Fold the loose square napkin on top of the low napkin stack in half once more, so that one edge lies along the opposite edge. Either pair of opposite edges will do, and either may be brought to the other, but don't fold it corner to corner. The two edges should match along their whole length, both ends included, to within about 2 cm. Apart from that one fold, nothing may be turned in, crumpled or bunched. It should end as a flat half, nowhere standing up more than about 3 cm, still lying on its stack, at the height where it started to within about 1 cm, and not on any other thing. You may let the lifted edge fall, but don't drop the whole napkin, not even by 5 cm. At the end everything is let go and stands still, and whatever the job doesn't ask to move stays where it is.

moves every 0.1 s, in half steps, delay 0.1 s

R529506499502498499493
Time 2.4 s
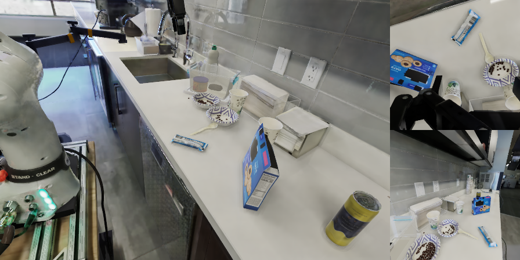C534 R494531412522597497481508598089e382470344

R560514498503494496493
R586520496503492496494
R603526490503492496492
R611526488502490495492
R613524489502490495492
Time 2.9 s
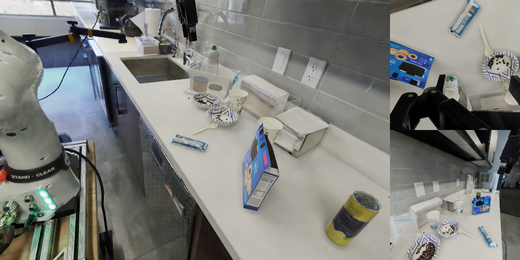C534 R503534413524597500478505597077e387468346

R613520492502490495493
R611520493501490493493
R611520493499488494494
R611522493499488494492
R611524493501488493492
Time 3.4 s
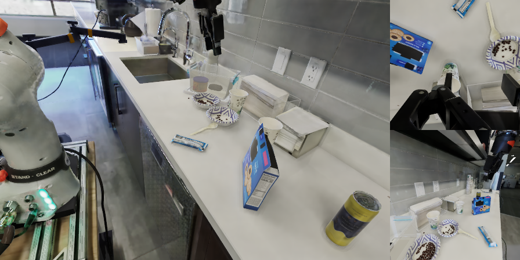C534 R521540412527596504473503596065e399465350

R613524492501490493494
R613526492501490493493
R613528492501488493493
R611528493501488493494
R611530493502488495493
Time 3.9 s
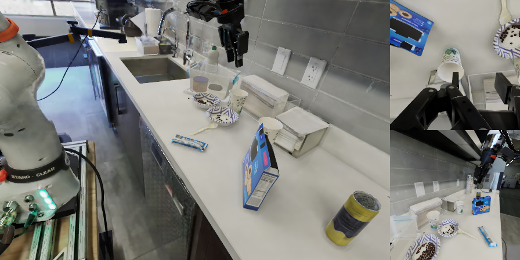C534 R538547411530595508468502595050e413464354

R611532493502490495492
R610532495502490495492
R611534497504488494492
R609536498504488494492
R607536499506488495495
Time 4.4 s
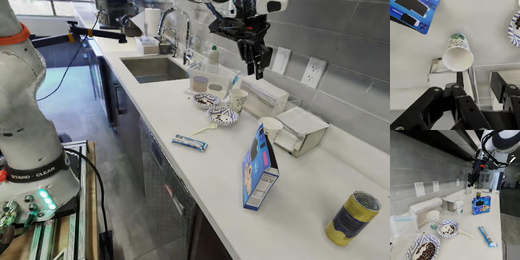C534 R555554410532594511462502593038e428466357

R607536499506490495500
R608536501504492495500
R608538501504492495500
R606540502505492497500
R606544502505494497500
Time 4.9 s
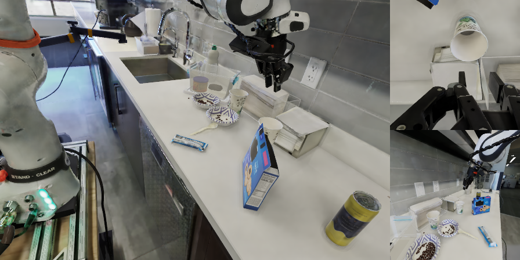C534 R572563409534593514458502591035e442471361

R607544499505494497500
R607546499504494495500
R606548500504494495500
R599546501504496495500
R580534502504496498500
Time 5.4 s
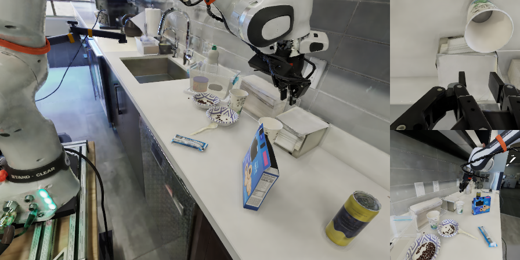C534 R587573409534593516456501590035e457479363

R572526504504496498500
R563520504504496498500
R555516503504496498500
R550516501
R543512500
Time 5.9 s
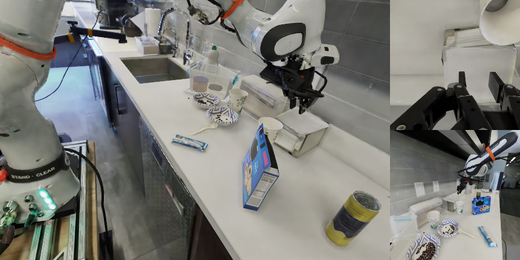C534 R597579409535592517455501589035e466486365

R536510500
R531506500
R530506501504496498500
R529504499
R529504499
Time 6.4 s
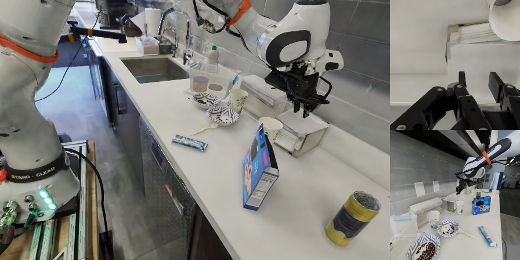C534 R601582409535592517455501589035e469490365

R524502499
R519498502
R514496502
R512494501
R512492501
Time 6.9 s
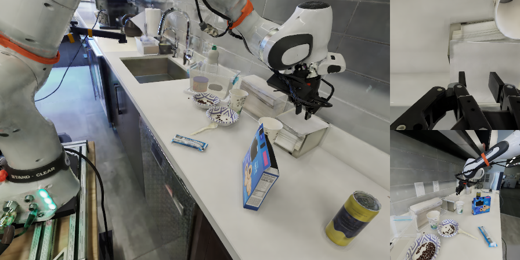C534 R603584409536592517454501589035e471492365

R510492502
R509494500
R504498500
hold
hold
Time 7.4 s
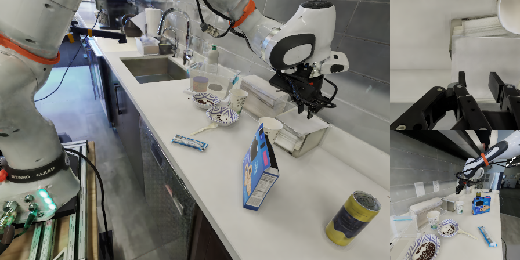C534 R605583408536591519454500589035e472492365

hold
hold
hold
hold
hold
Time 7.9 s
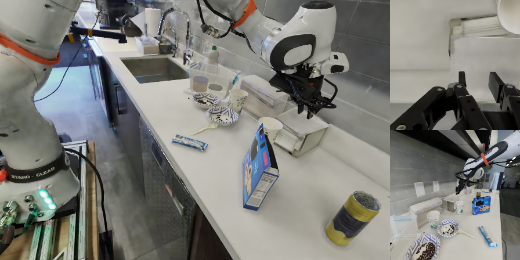C534 R605583409536591519453500588035e472493365

R504500498
R509502495
R512502494
R517506494
R520508494
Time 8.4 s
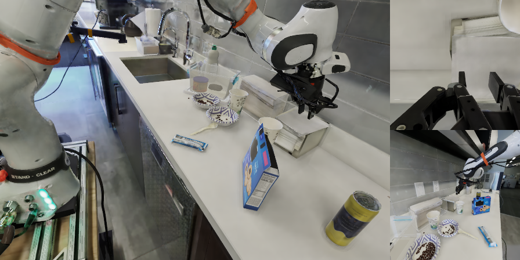C534 R605583408536592519453500589035e472493365

R520508494
R521508496
R521510496
R519508497
R520510499
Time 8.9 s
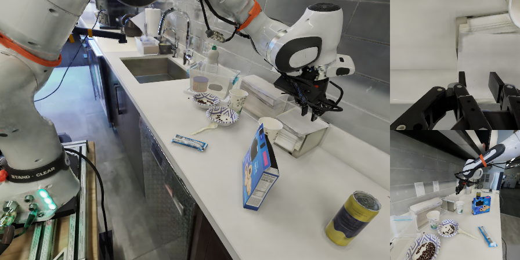C534 R608584407535592519454500589035e474496364

R520510499
R520508499
R520510499
R520510499
R518510500
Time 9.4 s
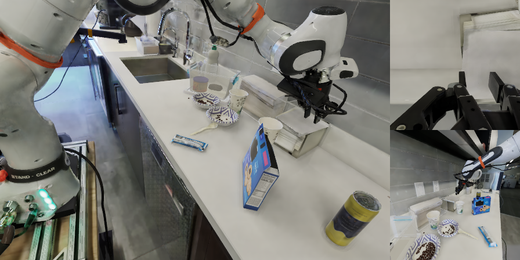C534 R611586406535592519454500589035e476498364

R519512502
R519512502
R519512502
R519512502
R519514502
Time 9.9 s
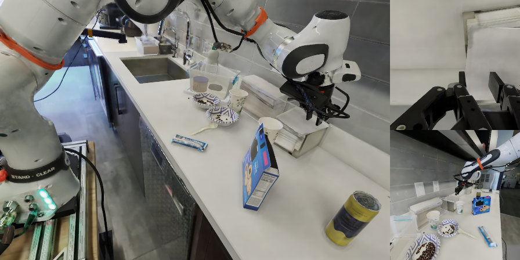C534 R613587406535592519454500589035e478501365

R517512502
R518514504
R519514506
R516512505
R517514507
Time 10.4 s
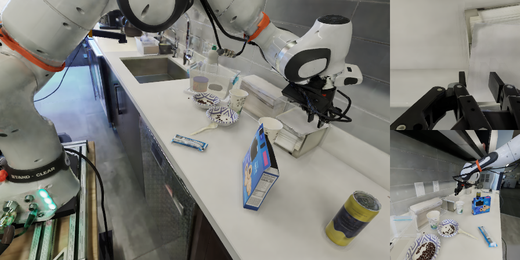C534 R616590406535592519454499589035e480504365

R515516508
R514514509
R514516509
R514516509
R512516510
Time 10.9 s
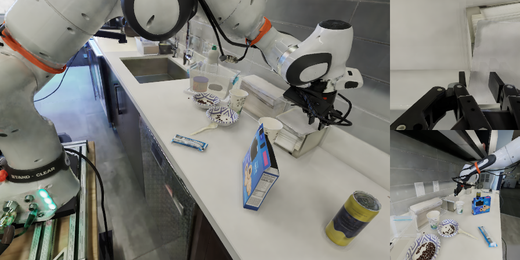C534 R617592407535592519454499589035e482508365

R512516510
R514516509
R512514510
R514516511
R513516511
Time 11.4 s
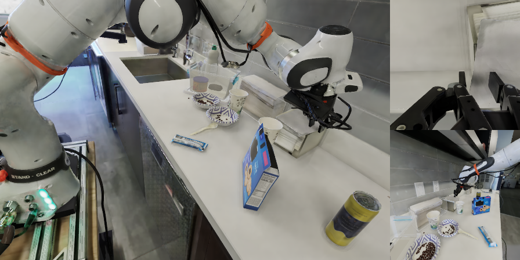C534 R619595407535592520454499589035e484511366

R513514511
R513516511
R513518511
R512520510
R513524511
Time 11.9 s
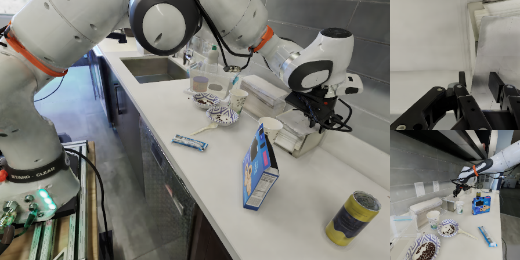C534 R621596408535591520454498589035e485513366

R513528511
R511530512
R500500500500500500500
R500500500
hold
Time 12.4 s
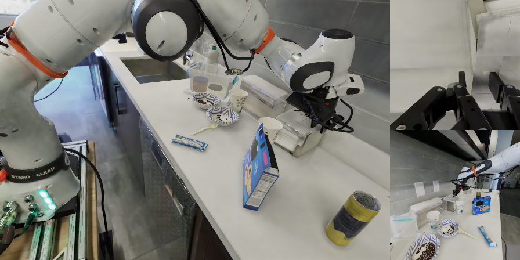C534 R622596409536591521454498589036e486516366

hold
R498502501500500500464
R498502501500500500464
R497502499498500501468
R498504496498500501478
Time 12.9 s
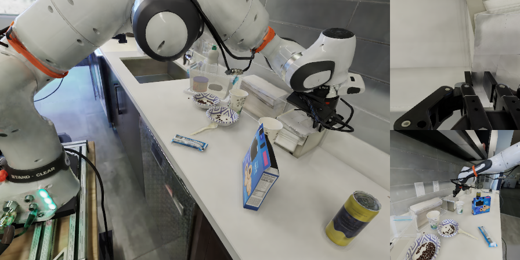C534 R622596409536591521454497589016e486516366

R495506496498500501489
R498504496498500501491
R498482496498498501491
R498460496497496499491
R503430492497492499491
